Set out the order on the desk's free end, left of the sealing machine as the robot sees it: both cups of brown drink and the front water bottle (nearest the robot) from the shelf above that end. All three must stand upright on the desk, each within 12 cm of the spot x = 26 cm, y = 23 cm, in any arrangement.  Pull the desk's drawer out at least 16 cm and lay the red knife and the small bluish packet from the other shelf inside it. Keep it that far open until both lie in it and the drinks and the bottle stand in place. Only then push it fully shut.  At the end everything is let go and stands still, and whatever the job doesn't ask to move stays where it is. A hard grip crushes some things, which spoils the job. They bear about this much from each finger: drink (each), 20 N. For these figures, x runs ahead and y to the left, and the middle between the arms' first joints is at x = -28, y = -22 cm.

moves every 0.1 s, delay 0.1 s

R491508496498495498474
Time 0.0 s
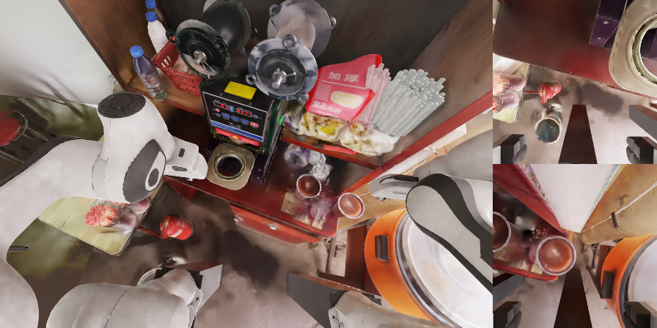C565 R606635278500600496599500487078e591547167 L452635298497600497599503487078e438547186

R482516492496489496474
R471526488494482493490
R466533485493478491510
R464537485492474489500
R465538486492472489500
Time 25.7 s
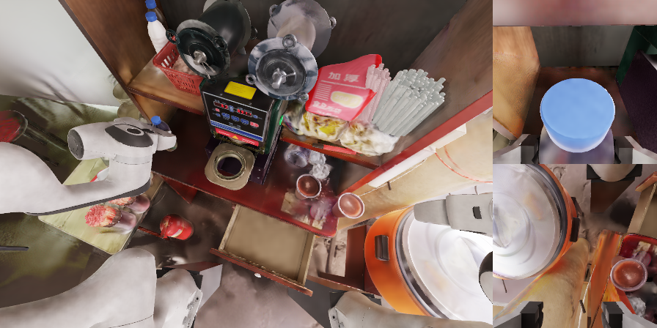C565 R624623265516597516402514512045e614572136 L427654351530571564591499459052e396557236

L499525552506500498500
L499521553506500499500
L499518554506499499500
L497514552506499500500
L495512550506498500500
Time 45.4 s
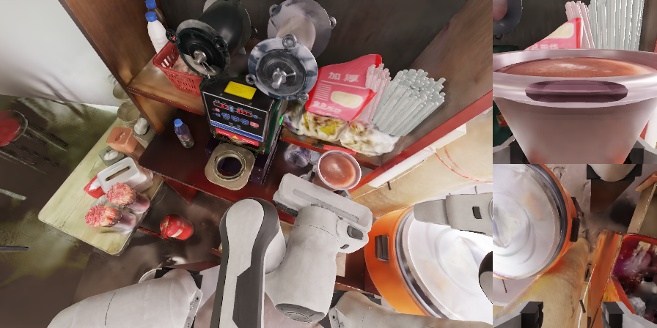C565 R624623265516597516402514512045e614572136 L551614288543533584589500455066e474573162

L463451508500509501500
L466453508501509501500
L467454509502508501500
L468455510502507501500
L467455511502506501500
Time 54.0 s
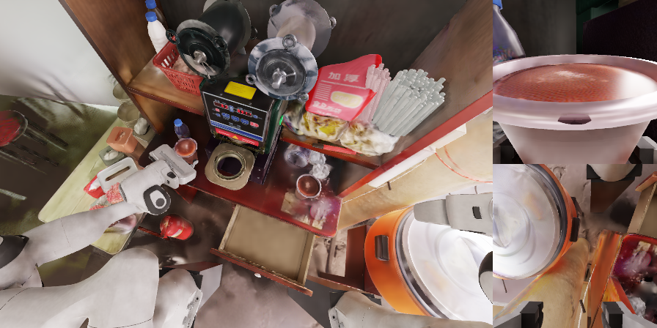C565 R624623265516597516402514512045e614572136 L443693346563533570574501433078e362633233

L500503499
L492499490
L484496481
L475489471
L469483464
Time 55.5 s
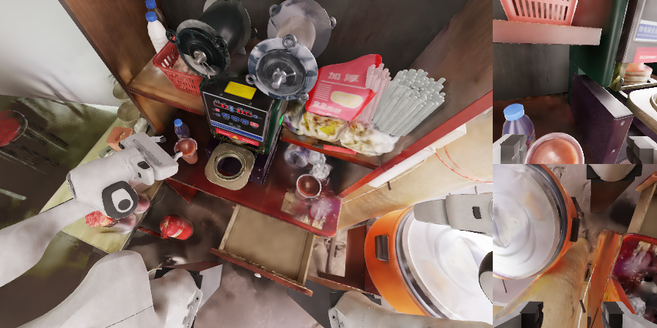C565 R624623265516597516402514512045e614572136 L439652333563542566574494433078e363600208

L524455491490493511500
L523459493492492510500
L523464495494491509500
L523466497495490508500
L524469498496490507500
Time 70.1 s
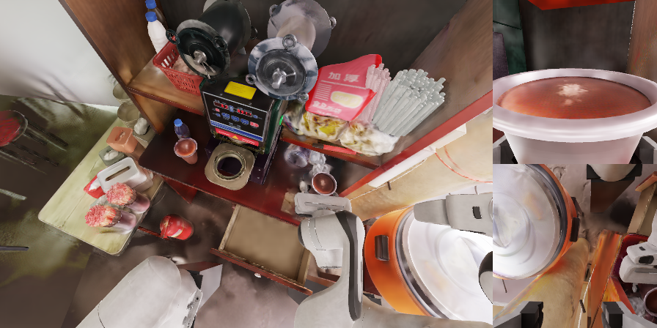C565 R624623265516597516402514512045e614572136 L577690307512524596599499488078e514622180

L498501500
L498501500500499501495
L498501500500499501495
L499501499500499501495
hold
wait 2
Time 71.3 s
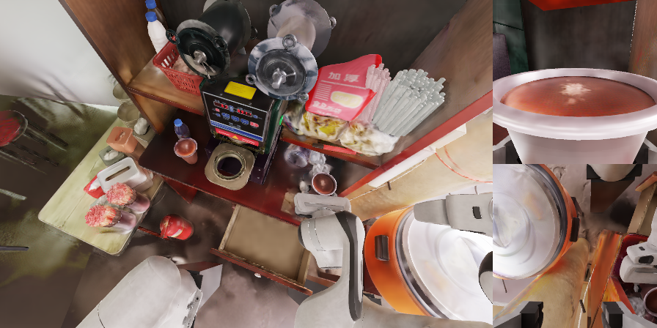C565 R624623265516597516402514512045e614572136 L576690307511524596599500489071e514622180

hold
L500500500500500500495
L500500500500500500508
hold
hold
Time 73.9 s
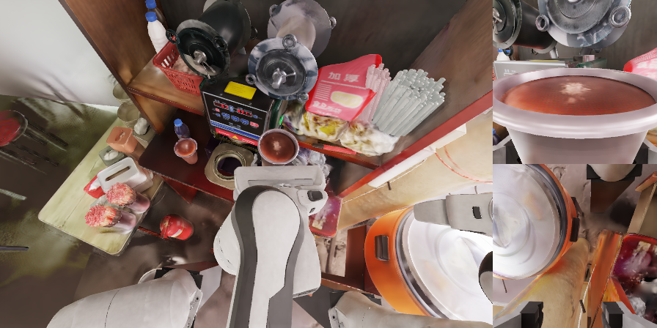C565 R624623265516597516402514512045e614572136 L518610303496524597600503503071e470574158

L452439490501508496500
L455439490502510496500
L457440490503512496500
L459440490503513496500
L459445490503514495500e432502495
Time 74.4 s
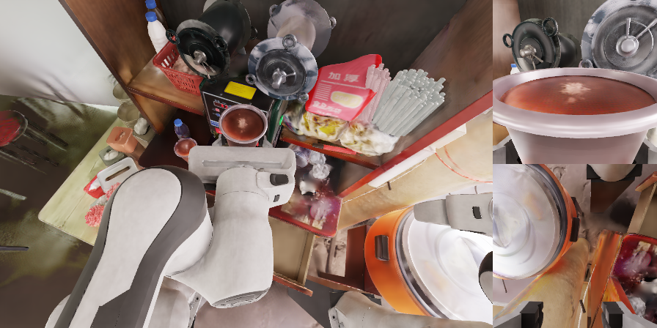C565 R624623265516597516402514512045e614572136 L499590304501528596600504498071e450568157

L460449490503515495500
L460456492503516495500
L461462493504517495500
L461468495504517494500
L461473496504518494500e424517511
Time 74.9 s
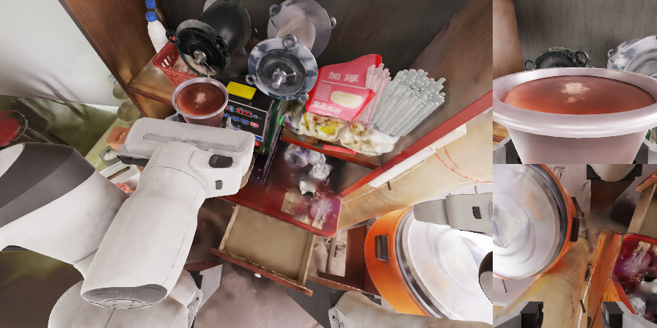C565 R624623265516597516402514512045e614572136 L481577306513529595599504485071e428566160

L463480498504518494500
L465485500504519494500
L467493503505519493500
L469498505505519493500
L471504508505518492500
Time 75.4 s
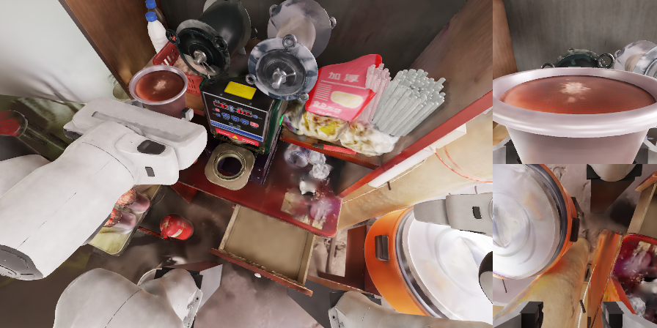C565 R624623265516597516402514512045e614572136 L466575310527531591595504470071e406568166

L473509510505518492500
L476514513506518492500e429548536
L478518516506518492500e429556540
L480523520506518491500
L481529524505517491500
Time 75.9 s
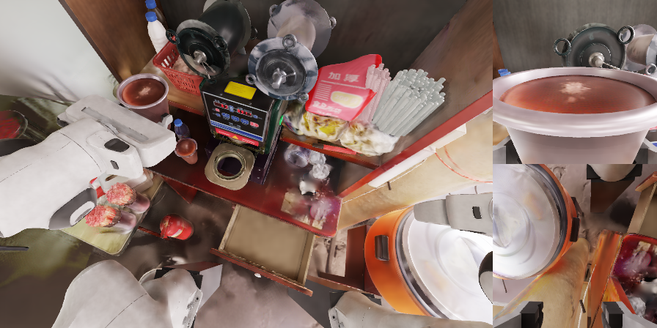C565 R624623265516597516402514512045e614572136 L452588319544532584588504452071e383580179

L481538529505516491500
L481544533504514491500
L480550536504512491500
L480553538504510491500
L479555538504508491500
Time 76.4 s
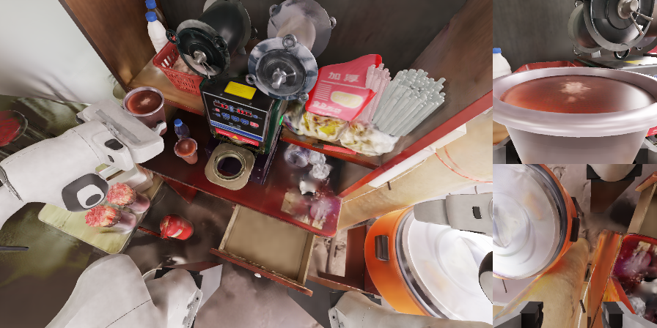C565 R624623265516597516402514512045e614572136 L442606330556531577580504440071e368595192

L479557537504505491500
L478558535504502490500e485562533
L478559534504500490500e489556531
L477560532504497490500
L476560531504494490500
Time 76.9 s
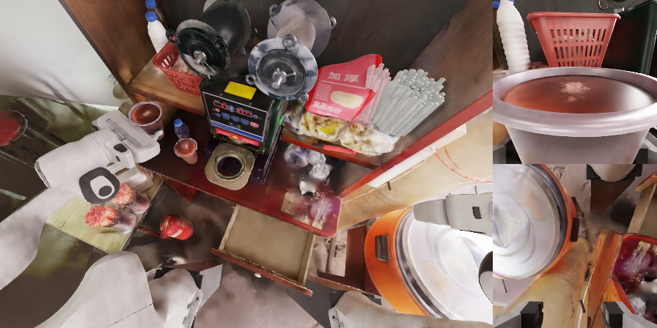C565 R624623265516597516402514512045e614572136 L426636343558532575578504438071e361615203

L478561528505492490500
L481562525505490490500
L489560518505490491500e497521539
L496559513505490491500e498515542
L504554506504491492500
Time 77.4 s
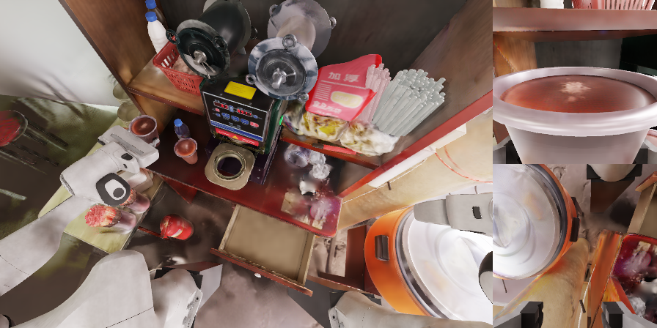C565 R624623265516597516402514512045e614572136 L411662351549530582585503448071e360623211

L508550501503492493500
L512542497503494494500e501511530
L513536495502495495500e501516521
L513526496502496495500
L515519498502497493500
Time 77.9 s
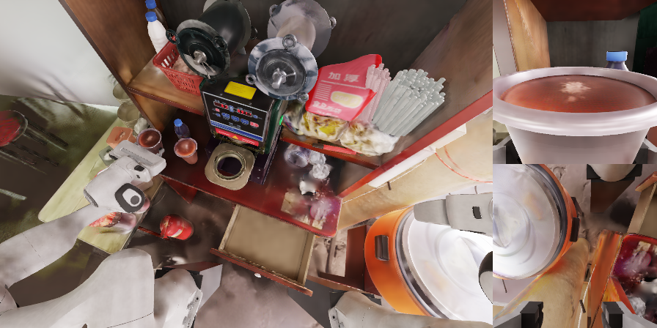C565 R624623265516597516402514512045e614572136 L408681350542528586589504456071e360625220

L518514500503498492500
L519512503503499492500
L519511503503499492500
L520511503503499492500
L521510503503499492500
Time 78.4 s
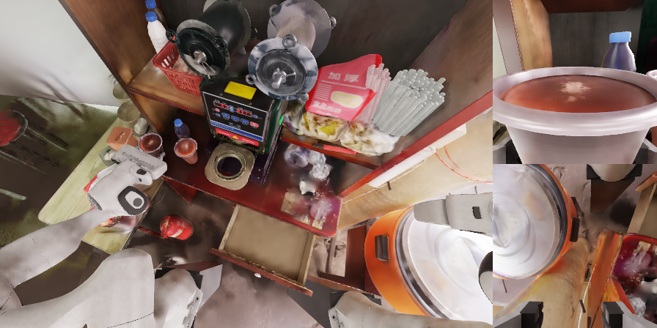C565 R624623265516597516402514512045e614572136 L407687349540529587590505457071e360628221

L521510503503500492500
L522508503503500492500e504530503
L522508503503500492500
L522507502503500493500
L522506501503501493500
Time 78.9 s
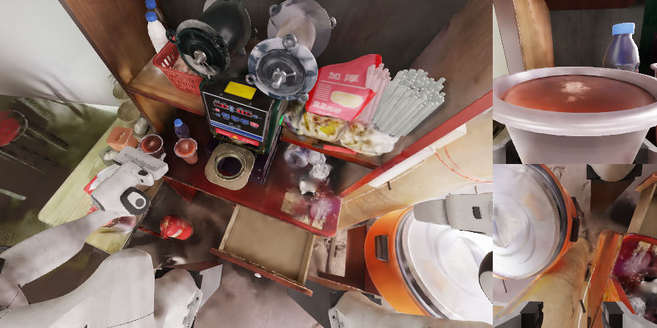C565 R624623265516597516402514512045e614572136 L407690350539529587591504458071e360632220

L522504501502501493500
L522502501502501493500e503519503
L522501500502501492500
L522501500502501493500
L521501500502500492500e503517503
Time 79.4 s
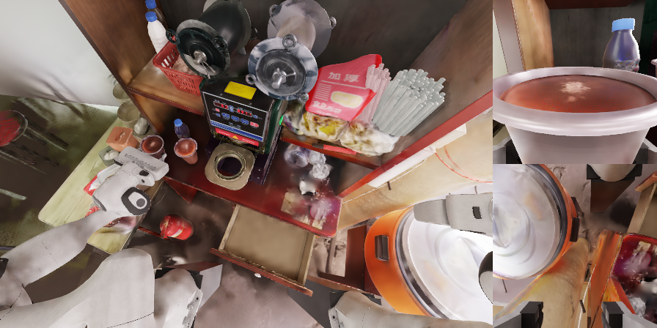C565 R624623265516597516402514512045e614572136 L407691350540528587590505457071e361634220

L519501500502500492500
L515500500501500494500
L509499500501500496500e501505503
L503499499
L499499499
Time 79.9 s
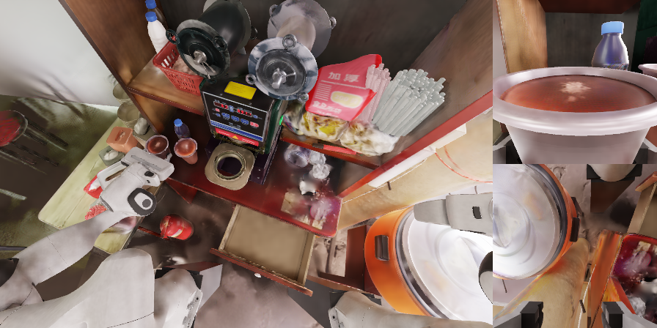C565 R624623265516597516402514512045e614572136 L413691350542524587590500456071e362639220

L496499500
L496499501
L497499501
L498499500
hold
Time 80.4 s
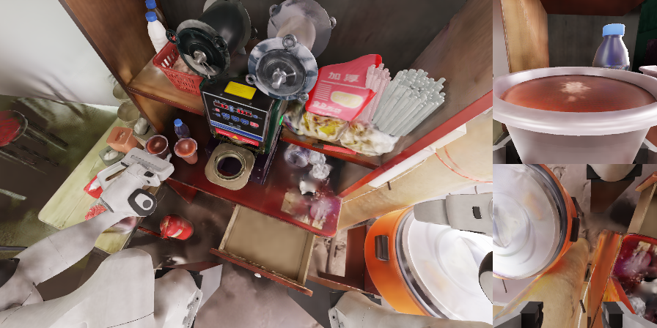C565 R624623265516597516402514512045e614572136 L412691350542523588590499457071e362639220

hold
hold
hold
hold
hold
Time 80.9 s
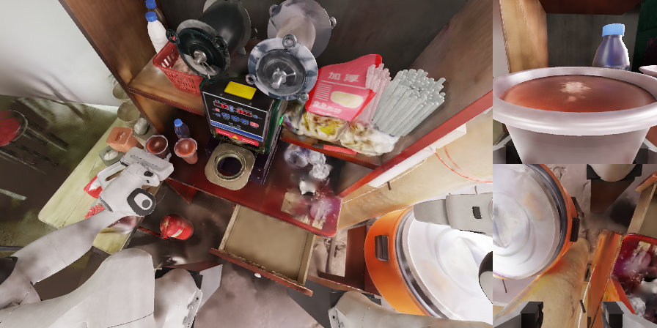C565 R624623265516597516402514512045e614572136 L412691350542524588590500457071e361637221

hold
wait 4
L501500500500499499514
L501500500500499499507
L501501500499500500505
L502504499
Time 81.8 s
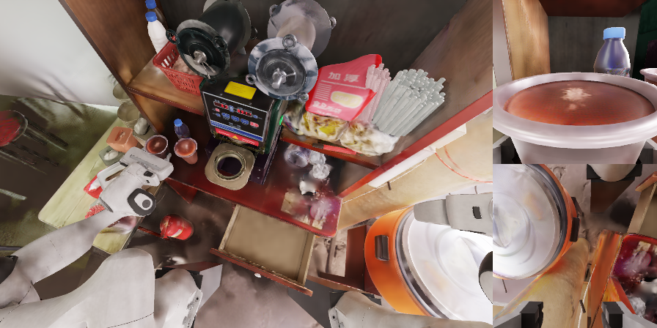C565 R624623265516597516402514512045e614572136 L412690350541523588591500458077e361637222

L501504499
L500504499
R491495508500497495500 L495501488
R483490517501493491500 L490498477
R470487526502489485500 L486492467
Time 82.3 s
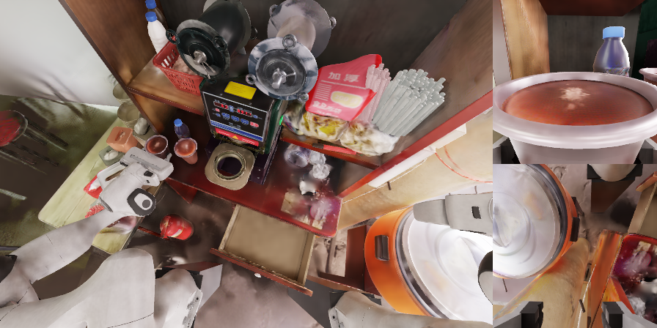C565 R623623265517597517402516511045e614571137 L412690349541524588591500458077e361637220

R460487532503486481500 L483488461
R451490535505485479500 L482484460
R446494535506484478500 L483479464e525532416
R445498532507483478500e501469536 L485472468501500501500e522514429
R446501530508482478500e498471535 L488469470499502503500
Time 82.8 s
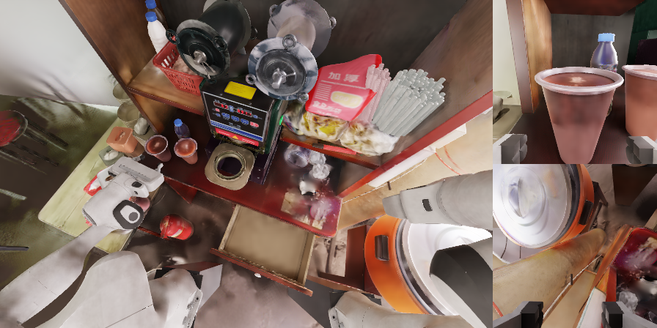C565 R608618275536590526408539492045e616564145 L405688336541529587591498458077e364639198

R447503529509481479500 L490467474500503503500
R449505528509481481500 L490468476501502502500
R452508529509480482500 L492470479504501501500e518495461
R455510530508479482500 L494471483507500499500e518501466
R458512533508478483500 L497479489506500500500
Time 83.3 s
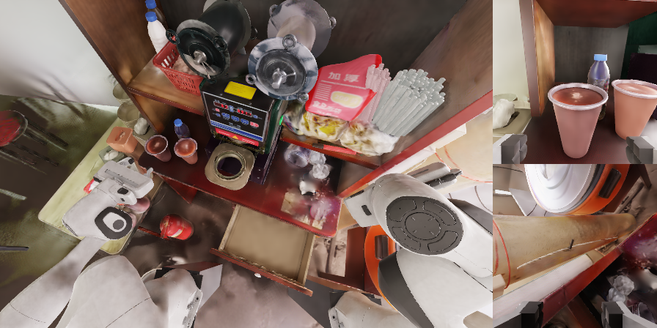C565 R591618284549575544425562477045e615556155 L401678328541529586591497458077e369638182

R460513534507478484500 L499485493505501501500
R462514535506478485500 L498490496503501502500
R464515535505478486500 L497492498503501503500e502497495
R467514533504479488500 L496493499503501503500
R470514531503480490500 L495493499502500503500
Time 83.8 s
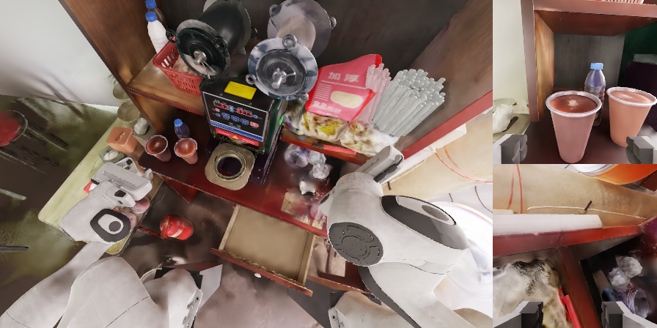C565 R576621296548557567455581463045e607547168 L402675325542525587591497458077e371637178

R473513527502482491500 L496494499502500502500
R476512525502483493500 L497496498
R478512521502485494500 L498498498e500495499
R480511519501487495500 Le499494500
R483511515501489496500
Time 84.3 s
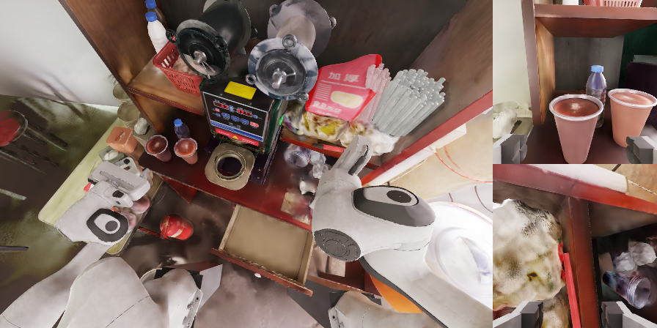C565 R567624305539548578476588458045e601543178 L400673325541524588590499457077e372636177

R484510514500490498500
R489509509500493500500
R493508506499496501500
R496506503499498502500
R497505501499498503500
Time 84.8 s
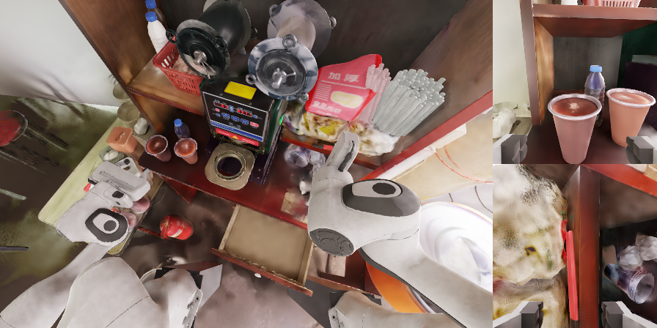C565 R564625309535545582485589457045e599542183 L401673325542524587590499457077e371634177

R497505500500498503500
R498505500
R499505500 L501501502
R499504499 L501501502
R499503499 L501501502
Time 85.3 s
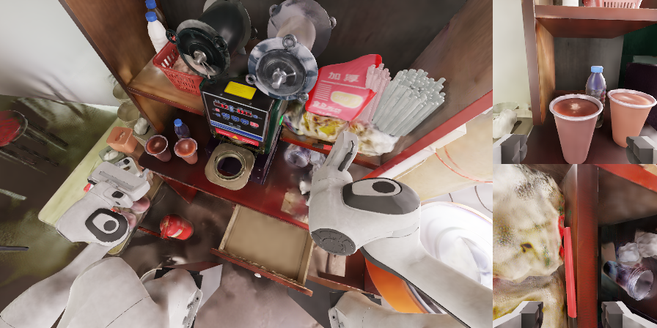C565 R563626309532546583484589457045e598542184 L400673325541524588591499458077e371634177

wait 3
L498502500
L498501500
R506504504497501500500
R511509509494501501500
R510509509494501501500
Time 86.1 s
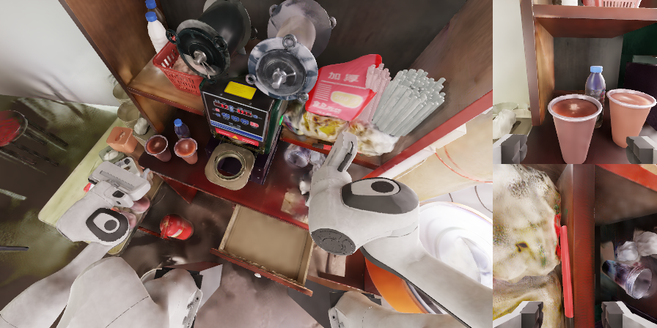C565 R563627309532547582482588456045e598542184 L401673325542524588590499457077e371634178

R511509512492500501500
R509508514492500501500
R507505513493500501500
R505505513495500500500
R503505512496500500500
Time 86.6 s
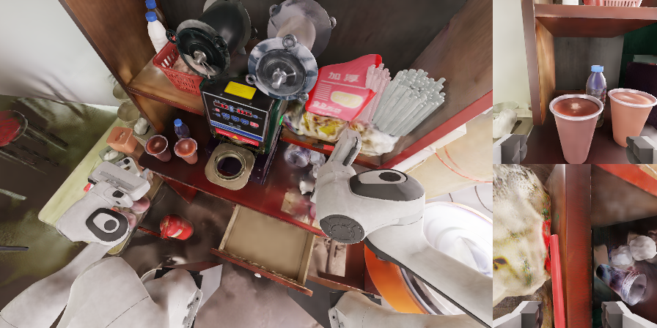C565 R567630312531552579480585451045e597541188 L400673325541524588591499458077e371634178

R502504511
R502504511
R503504511
R502506509
R501507508
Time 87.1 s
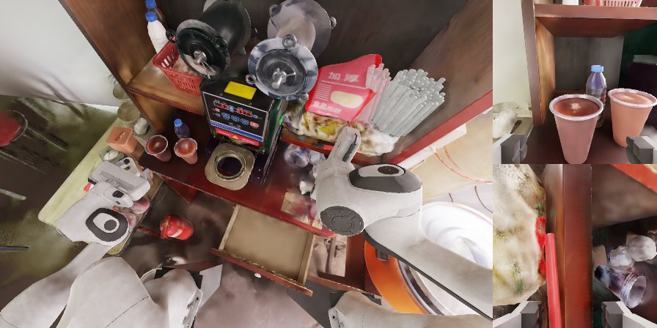C565 R568632314532555578479584449045e596541191 L400673325541524588591499458077e371634178

R500506506
R500503505
R500501505
R500500504
R500500504
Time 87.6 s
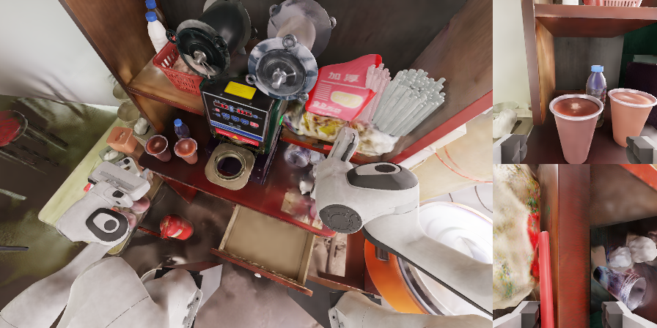C565 R568634315532555577480584449045e596541193 L400673325541524588591499458077e371634178

R500500504
R500500503
R500500503
hold
hold
hold
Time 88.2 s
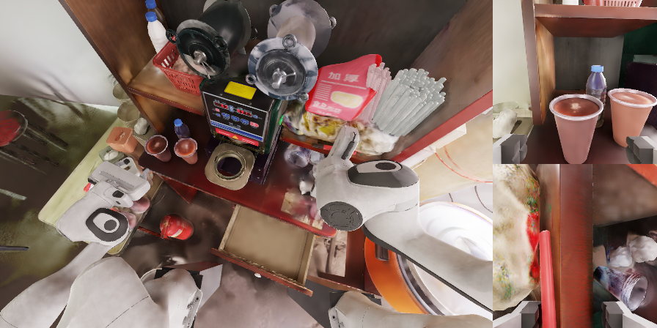C565 R569634316532555577480583449045e596541194 L400673325541524588591499457077e371634178

hold
hold
hold
hold
hold
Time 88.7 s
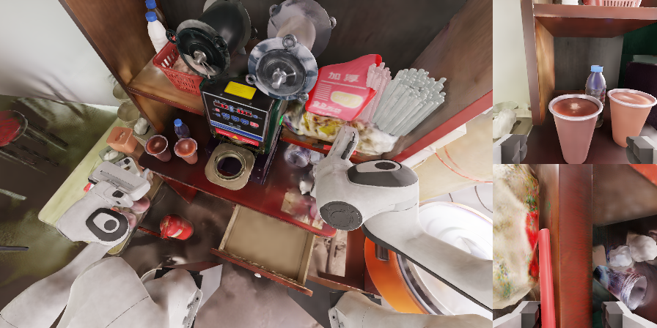C565 R568634316531555577480583448045e596540194 L401673325542524588590499457077e371634178

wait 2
R500497499499500500495
R500495499497500500495
R500494498498500501495
R500496496498500501495
R499495495498500501495
R499493495499500501495
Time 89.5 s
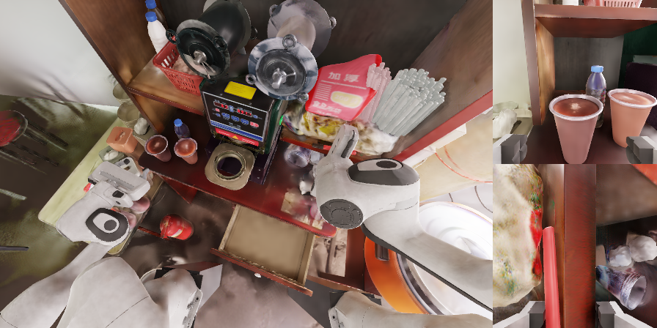C565 R568633317531556577480583447035e596540195 L400673325542524588590499457077e371634177

R499492495499500501495
R499491494499500501495
R499490493499500501509
R498489493
R498488492
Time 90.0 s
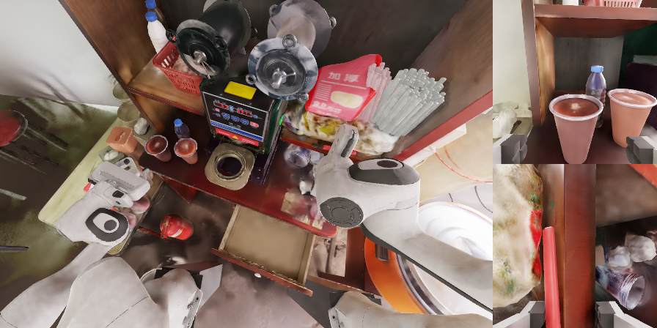C565 R568633317531557576480582447035e596540195 L400673325542524588590499457077e371634177

R498487492
R498485491
R498484491
R498485492
R500490492501500501495
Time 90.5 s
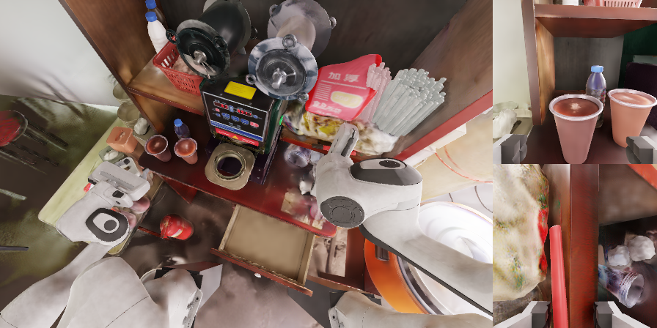C565 R567632316531558576480582446032e596541193 L400673325542524588590499457077e371634177

R502495492500501500495
R502498492499501500495
R503496493500501500495
R503497494500501500495
R503498494500501500495
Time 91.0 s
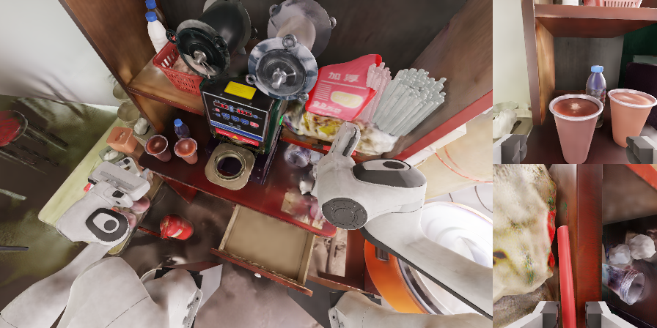C565 R567630315530557576480582447018e597541191 L400673325542524588590499457077e371634177

R502499496500501500495
R502501498500501499495
R501501499500500499495
R500501500500500499495
R500502501500500500495
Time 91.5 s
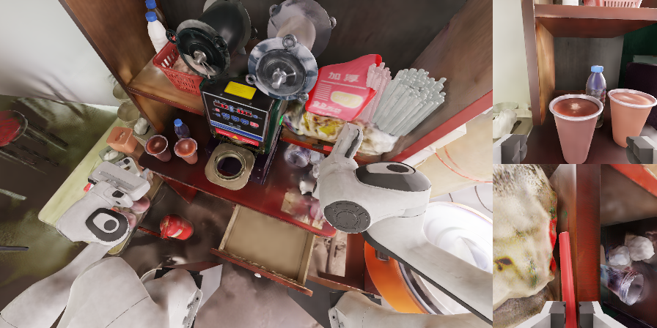C565 R568629314531557576479582447010e598541189 L400673325542524588590499457077e371634177

R500502501500500500495
R500502501500500500495
R500502501500500500509
R500502501
R500502501
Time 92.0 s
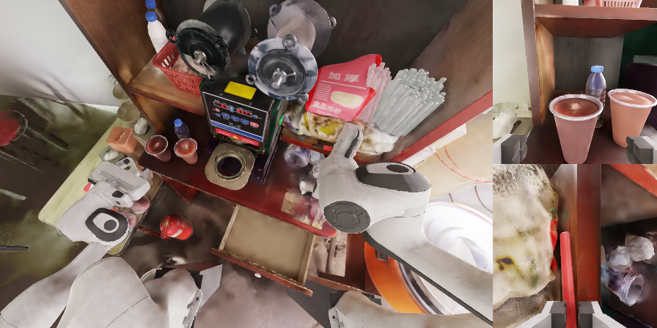C565 R568629314531557576480582447009e598541189 L400673325542524588590499457077e371634177

R500502501
R500499501500500500521
R500497501500500500521
R495496503500500500512
R491496505
